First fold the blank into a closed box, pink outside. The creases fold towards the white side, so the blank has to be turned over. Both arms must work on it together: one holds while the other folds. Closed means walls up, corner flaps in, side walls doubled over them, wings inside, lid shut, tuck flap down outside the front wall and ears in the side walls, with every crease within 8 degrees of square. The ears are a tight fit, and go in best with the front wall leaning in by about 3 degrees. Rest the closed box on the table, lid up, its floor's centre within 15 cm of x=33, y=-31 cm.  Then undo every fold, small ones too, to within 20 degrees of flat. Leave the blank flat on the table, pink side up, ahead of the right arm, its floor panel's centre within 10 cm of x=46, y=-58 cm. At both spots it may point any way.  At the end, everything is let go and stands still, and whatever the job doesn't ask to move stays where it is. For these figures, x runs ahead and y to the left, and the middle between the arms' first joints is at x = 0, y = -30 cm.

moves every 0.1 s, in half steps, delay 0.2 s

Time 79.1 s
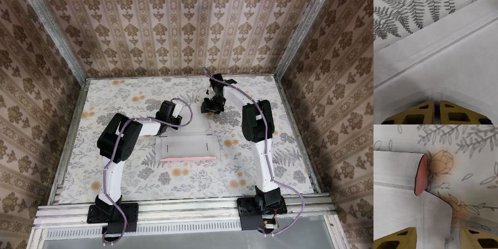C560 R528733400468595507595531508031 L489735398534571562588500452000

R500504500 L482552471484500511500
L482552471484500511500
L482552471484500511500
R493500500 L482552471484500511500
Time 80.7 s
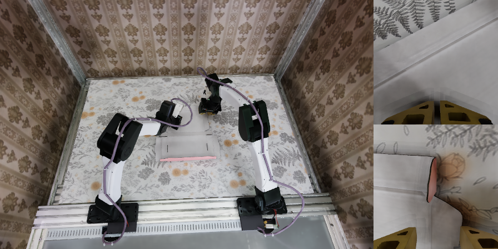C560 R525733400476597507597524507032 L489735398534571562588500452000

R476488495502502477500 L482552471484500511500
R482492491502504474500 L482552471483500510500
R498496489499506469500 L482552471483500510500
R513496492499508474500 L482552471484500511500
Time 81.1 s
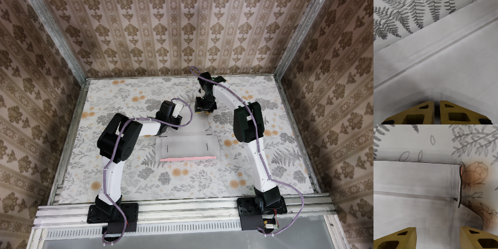C560 R519731401482598509598517509032 L489735398534570562588500452000

R522494494498508479500 L482552471484500511500
R524492491498506483500 L482552471484500511500
R519492494500506487500 L482552471483500510500
R515492496500504490500 L482552471483500510500
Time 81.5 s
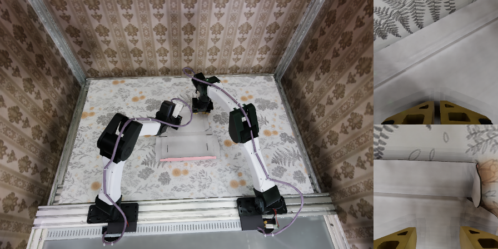C560 R518732400489599509599511507032 L489735398534570562588500452000

R515492496500504490500 L482552471483500510500
R512492497499504492500 L482552471484500511500
R507492498 L482552471483500510500
R503496500 L482552471483500510500
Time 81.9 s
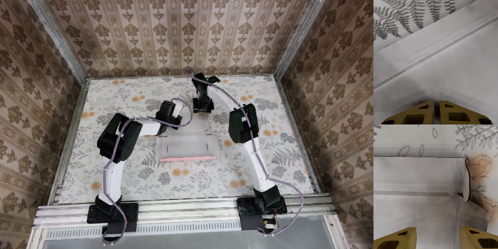C560 R520732400492599508600508506032 L489735398534570562588500452000

R500502497 L482552471483500510500
R498504496 L482552471484500511500
R497502498 L482552471484500511500
L482552471483500510500
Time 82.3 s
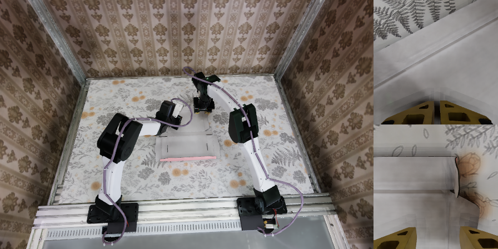C560 R521731400494599508600506505032 L489735398534570562588500452000

L482552471483500510500
L482552471484500511500
L482552471484500511500
R513500500497498508500 L482552471483500510500
R525500497492498514500 L482552471483500510500
R535500494490498520500 L482552471484500511500
R537488501492496524500 L482552471484500511500
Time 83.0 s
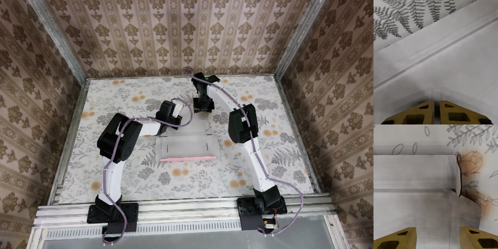C560 R521733398494600506600505505032 L489735398534570562588500452000

R533472510498496526500 L482552471483500510500
R524474508501496518500 L482552471483500510500
R512474507503494512500 L482552471484500511500
R501476506506494509500 L482552471484500511500
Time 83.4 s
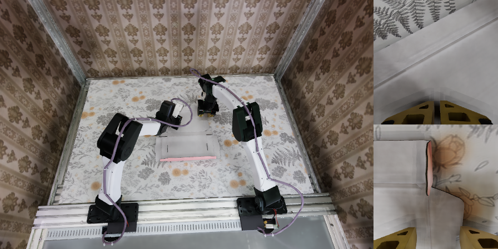C560 R526735398486599499599514502032 L489735398534570562588500452000

R498482506506494509500 L482552471483500510500
R497486508506494509500 L482552471483500510500
R497492508506494509500 L482552471483500510500
R495498506506496509500 L482552471483500510500
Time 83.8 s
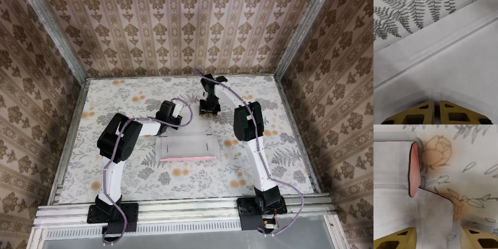C560 R527735398486599499599514503032 L489735398534570562588500452000

R496500505504496508500 L482552471484500511500
R498500503504496508500 L482552471483500510500
R498500503504496508500 L482552471483500510500
R498500503504496508500 L482552471484500511500
R498500503502496507500 L482552471484500511500
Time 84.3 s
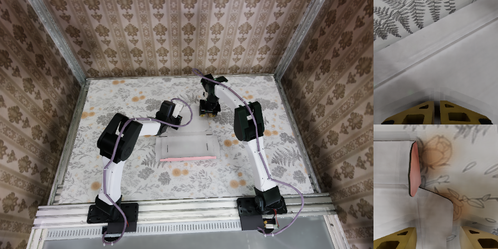C560 R527735398486599500599514503032 L489735398534570562588500452000

R498500503502496507500 L482552471483500510500
R498500503502496507500 L482552471483500510500
R498500503502496507500 L482552471483500510500
R498500503502496507500 L482552471484500511500
R498500503502496507500 L482552471484500511500
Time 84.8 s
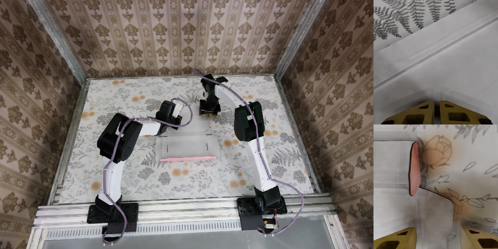C560 R527735398486599500599514503032 L489735398534570562588500452000

R498500503502496507500 L482552471483500510500
R490500503502496507500 L482552471483500510500
R483500502502496507500 L482552471483500510500
R480500503502496507500 L482552471484500511500
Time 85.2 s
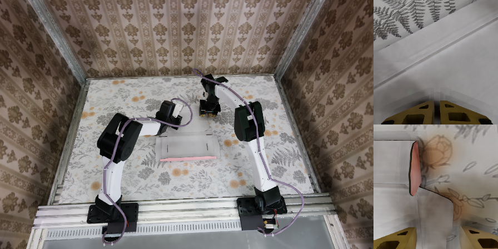C560 R527735398486599500599514504032 L489735398534570562588500452000

R479500504502498507500 L482552471484500511500
R474500505502498507500 L482552471483500510500
R469500504502498507500 L482552471483500510500
R469500504502498507500 L482552471483500510500
R474500505502498507500 L482552471483500510500
R481500508501500506500 L482552471484500511500
R481500508500500507500 L482552471484500511500
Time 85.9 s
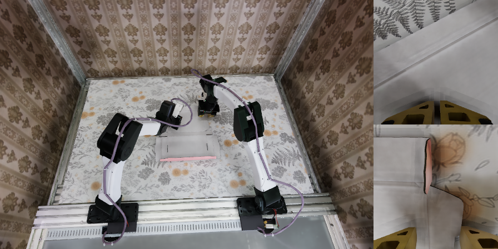C560 R525735397486599500599514505032 L489735398534570562588500452000

R481500508501500508500 L482552471483500510500
R482498507502500507500 L482552471483500510500
R482500507502500507500 L482552471483500510500
R482500507502500507500 L482552471483500510500
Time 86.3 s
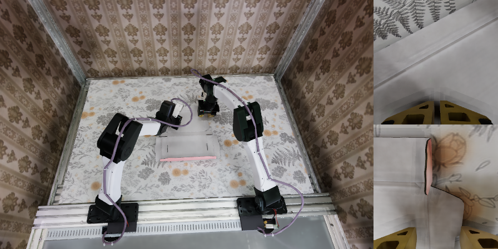C560 R525735397486599500599514505032 L489735398534570562588500452000

R484498508502500507500 L482552471483500510500
R485500506502498507500 L482552471483500510500
R486500505502498507500 L483552470483500510500
R486500505502498507500 L483552470483502510500
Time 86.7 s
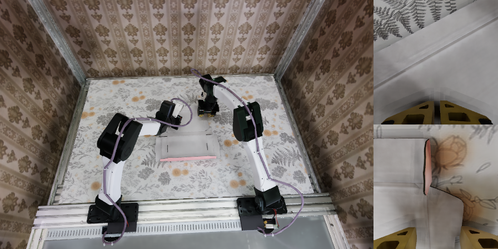C560 R525735398486599500599514504032 L489735398534570562588500452000

R486500505501498506500 L485552471483502510500
R488494503501498508500 L485552471483502510500
R488490503501498508500 L485552471483502510500
R489486502502498511500 L486552469483502510500
R490482500500498513500 L486552469483502510500
R490482500502498511500 L486552469483502510500
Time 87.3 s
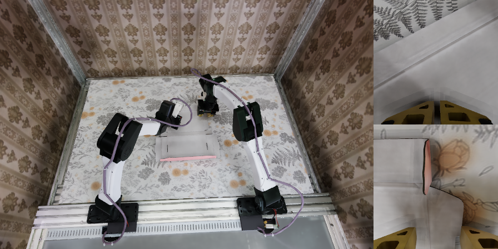C560 R524734398485599500599515504032 L489735398534570562588500452000

R491482498501498508500 L486552469483502510500
R491484498501498508500 L487552468483502510500
R493484500501498508500 L487552468483502510500
R493484500502498507500 L487552468483502510500
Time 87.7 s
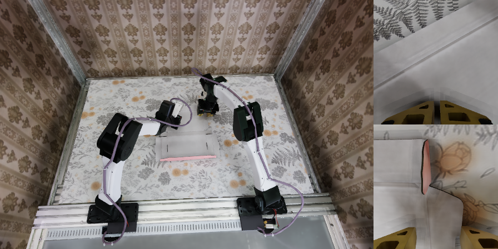C560 R524734398482598500598518504032 L489735398534570563588500453000

R494484498501498506500 L487552468483502510500
R494484498 L487552468483502510500
R494484498 L487552468483502510500
R494484498 L487552468483502510500
R495486496 L489552469483502510500
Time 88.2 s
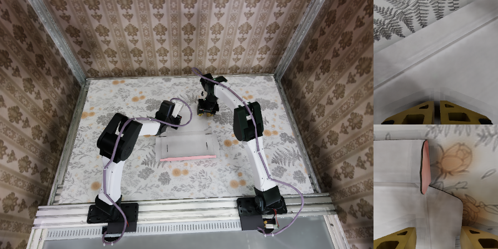C560 R524734398481598500598519503032 L489735398534570563588500453000

R495486496 L487552468483502510500
R495480496 L487552468483502510500
R495474496502498504500 L487552468483502510500
R494468498501498506500 L489552469483502510500
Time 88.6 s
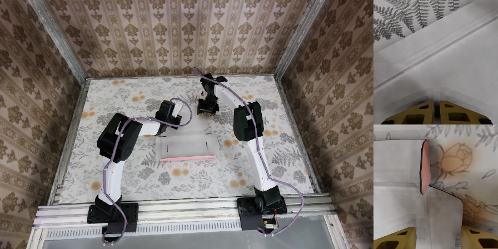C560 R524734398481598500598519503032 L489735398533570563588500453000

R494462498501498506500 L487552468483502510500
R494462498501498506500 L487552468483502510500
R494464498 L489552469483502510500
R494464498 L487552468483502510500
R494464498 L487552468483502510500
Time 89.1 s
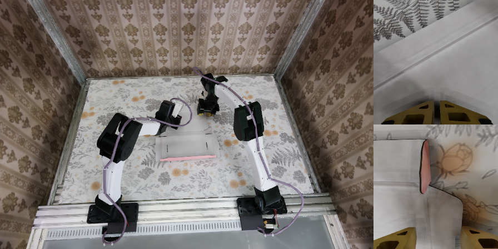C560 R524734398479598499598521503032 L488735398533570563588500453000

R494464498 L487552468483502510500
R494466498 L487552468483502510500
R494470498 L487552468483502510500
R494474498 L487552468483502510500
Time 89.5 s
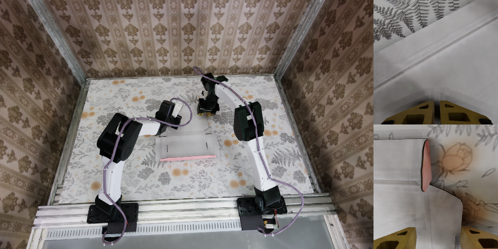C560 R524733398479598499598521503032 L488735398533570563588500453000

R495476496 L489552469483502510500
R497482498 L487552468483502510500
R501494498 L487552468483502510500
R516508502503500490500 L489552469483502510500
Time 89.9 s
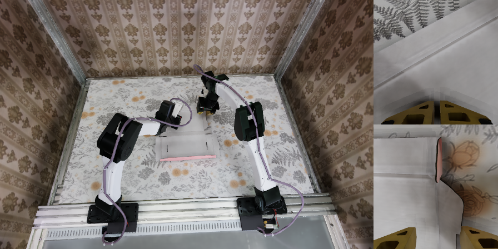C560 R522729398475597499597525504032 L488735398533570563588500453000

R532514507502504487500 L489552469483502510500
R537516511502504487500 L487552468483502510500
R534516505501504486500 L487552468483502510500
R529514505501504488500 L487552468483502510500
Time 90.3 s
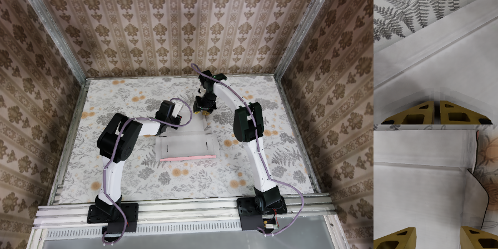C560 R518728397472596499596528507032 L488735398533570563588500453000

R525512504499504492500 L487552468483502510500
R517510500499502494500 L487552468483502510500
R506502502 L489552469483502510500
R500502500 L487552468483502510500
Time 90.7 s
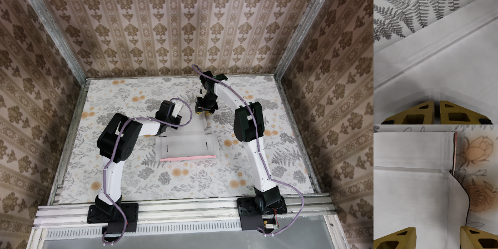C560 R522729398477597500597523506032 L488735398533570563588500453000

R497500498 L487552468483502510500
R496500499 L487552468483502510500
R496500499 L489552469483502510500
R497500498 L487552468483502510500
R496500499 L487552468483502510500
R496500499 L487552468483502510500
L489552469483502510500
R495504504 L487552468483502510500
R494508508504498498500 L487552468483502510500
R493510512507496498500 L487552468483502510500
R491514516507496498500 L487552468483502510500
R488514513506496492500 L489552469483502510500
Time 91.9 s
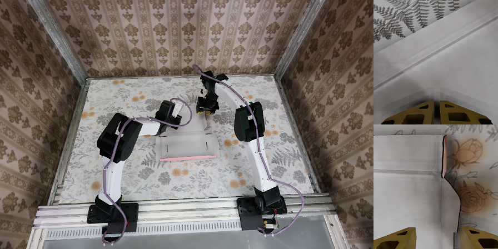C560 R522729398478597501597522506032 L488735398533570563588500453000

R484516508505498486500 L487552468483502510500
R481518506503498482500 L487552468483502510500
R480530500500500477500 L489552469483502510500
R496546492493504472500 L487552468483502510500
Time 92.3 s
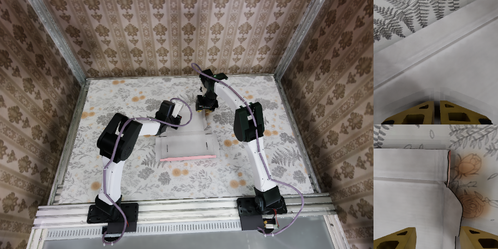C560 R521727401479598506598520509032 L488735398533570563588500453000

R514558485488508466500 L487552468483502510500
R523558482487508468500 L487552468483502510500
R528554486490510467500 L487552468483502510500
R529552485490510467500 L489552469483502510500
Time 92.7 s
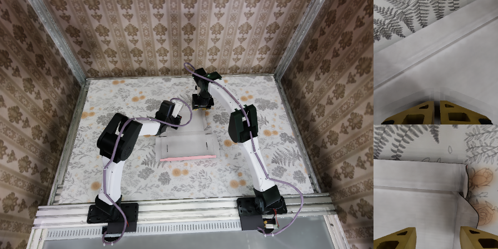C560 R518727403488599510599511512032 L488735398533570563588500453000

R524548485490508470500 L489552469483502510500
R518548483489508474491 L489552469483502510500
R517546478487506480491 L487552468483502510500
R515544476486506485495 L487552468483502510500
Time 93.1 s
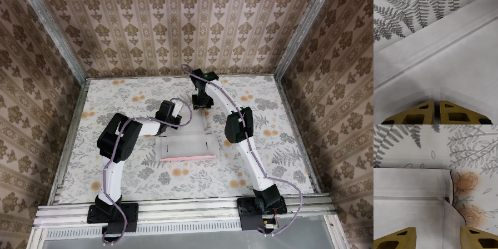C560 R520729404498599512600501510030 L488735398533570563588500453000

R514540478488506489500 L487552468483502510500
R510540480490506490500 L489552469483502510500
R508538483490506490500 L487552468483502510500
R503528490494504495492 L487552468483502510500
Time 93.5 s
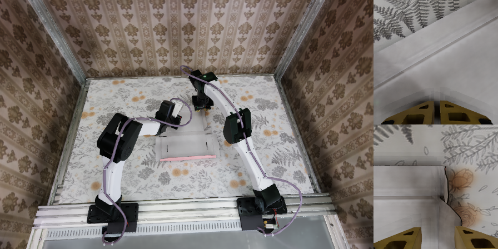C560 R522731402503600509600496509024 L488735398533570563588500453000

R499516494497502498492 L487552468483502510500
L489552469483502510500
R500496500 L487552468483502510500
R500496500 L487552468483502510500
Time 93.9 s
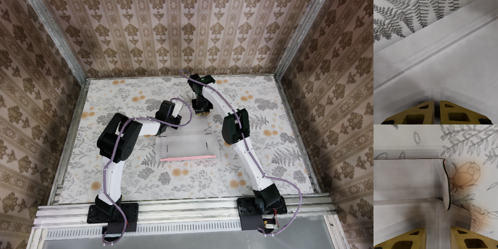C560 R522735401506600506600494507016 L488735398533570563588500453000

R500496500 L487552468483502510500
R500496500 L487552468483502510500
R500496500 L487552468483502510500
R500496500500500500484 L487552468483502510500
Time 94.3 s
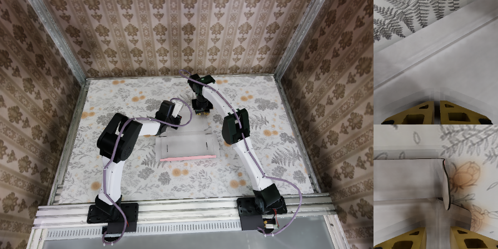C560 R522735401506600506600494507016 L488735398533570563588500453000

R500496500500500500484 L487552468483502510500
R503496500 L487552468483502510500
R503496502 L487552468483502510500
R503496502 L487552468483502510500
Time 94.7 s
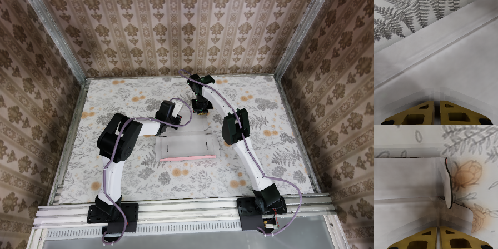C560 R522735401506600506600494507000 L488735398533570563588500453000

R502494501 L487552468483502510500
R500494503 L487552468483502510500
R500494503 L487552468483502510500
R500496503 L487552468483502510500
R500504503 L487552468483502510500
R503508500 L487552468483502510500
R501508498 L487552468483502510500
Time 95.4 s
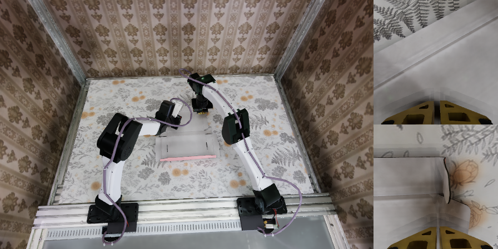C560 R521733401505600507600494507000 L488735398533570563588500453000

R501508498 L487552468483502510500
R500508500 L487552468483502510500
R500506500 L487552468483502510500
R499504502 L487552468483502510500
L487552468483502510500
L487552468483502510500
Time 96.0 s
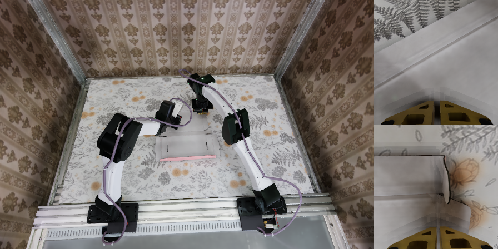C560 R522734401506600506600494507000 L488735398533570563588500453000

L487552468483502510500
L489552469483502510500
L487552468483502510500
L487552468483502510500
R499496502 L487552468483502510500
R499496502 L487552468483502510500
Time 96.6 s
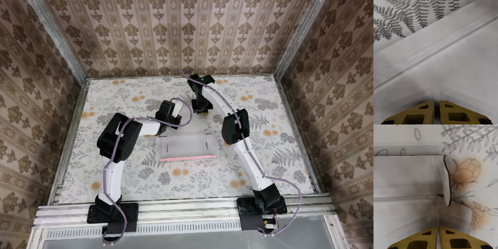C560 R522734401506600505600494507000 L488735398533570563588500453000

L487552468483502510500
L487552468483502510500
L489552469483502510500
L487552468483502510500
R499496502 L487552468483502510500
R499494502 L487552468483502510500
R499494502 L487552468483502510500
R499496502 L487552468483502510500
